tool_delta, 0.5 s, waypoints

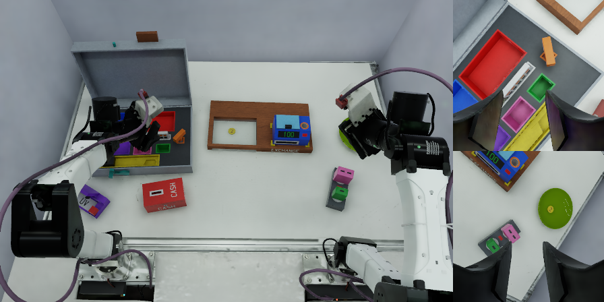R 320 680 425, -19 69 70, 75 -35 56, 36. L -220 826 532, 54 57 62, 68 14 -72, 50. Camera 976, 0 87 49, 100 0 0

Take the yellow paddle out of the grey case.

R500500500500500500501 L448490470479454527501
